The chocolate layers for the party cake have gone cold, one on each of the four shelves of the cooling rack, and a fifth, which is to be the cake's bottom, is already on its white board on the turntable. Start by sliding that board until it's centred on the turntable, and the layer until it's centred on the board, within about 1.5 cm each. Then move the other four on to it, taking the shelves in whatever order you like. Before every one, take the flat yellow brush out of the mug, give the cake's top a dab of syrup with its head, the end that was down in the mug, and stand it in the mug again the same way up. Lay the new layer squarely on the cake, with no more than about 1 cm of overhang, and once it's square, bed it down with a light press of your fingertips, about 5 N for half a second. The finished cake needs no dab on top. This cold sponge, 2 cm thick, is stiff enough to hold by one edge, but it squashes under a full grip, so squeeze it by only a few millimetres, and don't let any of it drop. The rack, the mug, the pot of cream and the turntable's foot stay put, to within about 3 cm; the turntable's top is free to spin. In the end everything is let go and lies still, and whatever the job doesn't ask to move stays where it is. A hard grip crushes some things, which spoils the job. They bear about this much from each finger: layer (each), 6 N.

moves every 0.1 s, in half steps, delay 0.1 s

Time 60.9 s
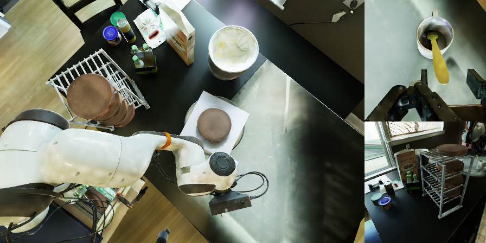C583 R531700195510589455403498475057e421586240

R511532492
R510530494
R509530495
R509528495
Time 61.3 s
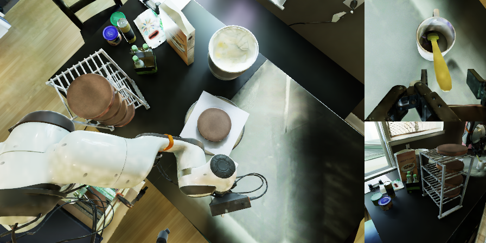C583 R531703194510589455403498475057e422588240

R509526495
R510520498
R509514500
R507512504505496498500
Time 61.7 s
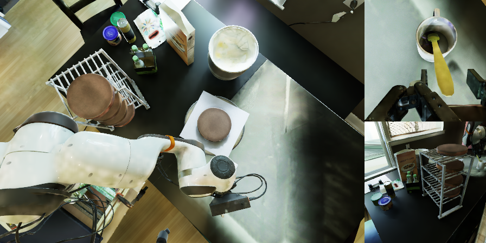C583 R532705193510589455403498475057e423589239

R507510504505496498500
R505510504505498498500
R502508501
R502504501
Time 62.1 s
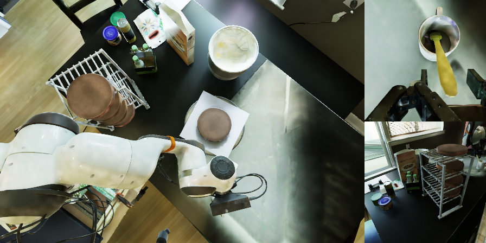C583 R533706193511589457403499474057e424589239

hold
hold
R498498504
R496498503
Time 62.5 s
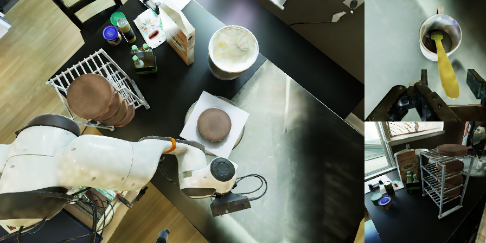C583 R533706193511590457404500474057e424589238

hold
hold
hold
hold
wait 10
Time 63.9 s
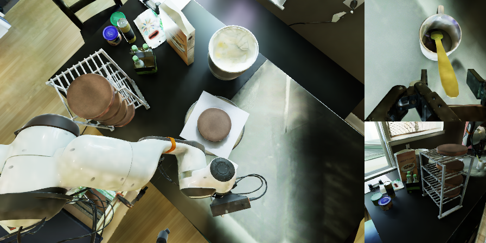C583 R533706193511590458404500474057e424589238

hold
hold
hold
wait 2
R501500498500500500460
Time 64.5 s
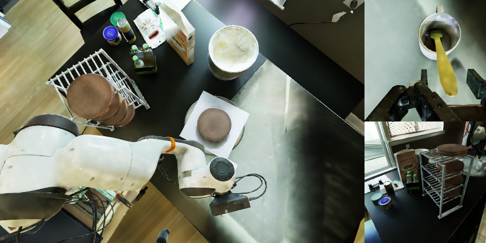C583 R532706194511590458404500474057e424589238

R501500498500500500460
R501500498500500500460
R501500498500500500460
R501500498500500500465
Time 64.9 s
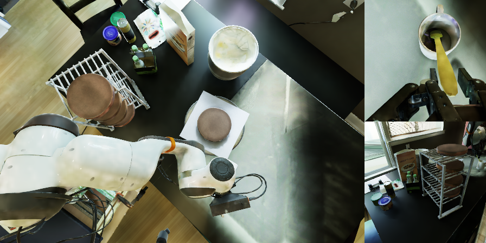C583 R532706194511590458404500474025e424589238

R501500498500500500475
R501500498500500500479
R501500498500500500479
R501500498500500500479
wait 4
R500476504
R497452510504500502490
R497422510513500504490
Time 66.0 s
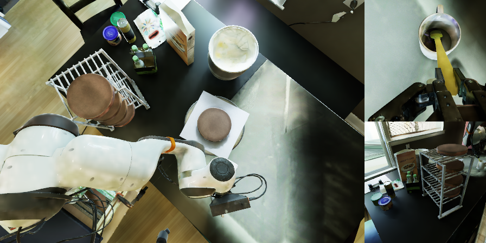C583 R533705194512590458404500474021e423587237

R494398508524498510490
R492374507526498511490
R494360508526498511490
R495350515519500507490
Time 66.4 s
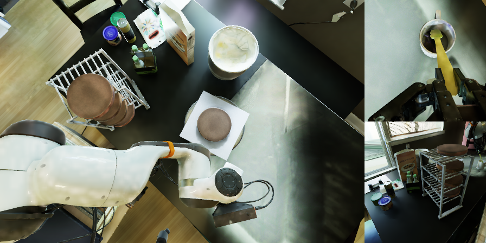C583 R532689192509594466403500474021e419580232

R494348526513498504490
R492362556508500502490
R488374579
R486416598500502500490
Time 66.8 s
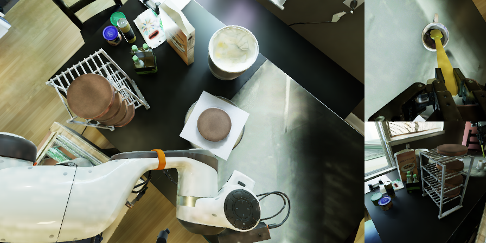C583 R532667197509596473404502474021e411572227

R485450608498506499490
R484478606497508496490
R488496574496508498490
R485500571496508498490
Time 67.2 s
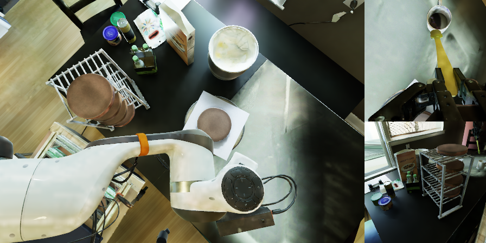C583 R531660213511596475403504474021e407569228

R483500572496510498490
R481498584497510496490
R482496569496508498490
R479494574497508496490
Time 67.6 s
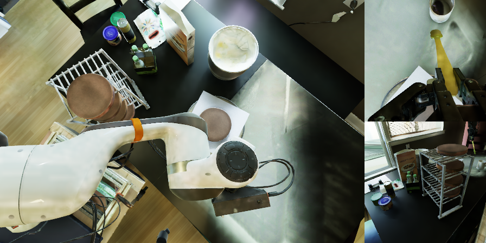C583 R530661224512596475403506477021e405569231

R478494576497508496490
R478494585497510496490
R480494568497508496490
R480494573497508496490
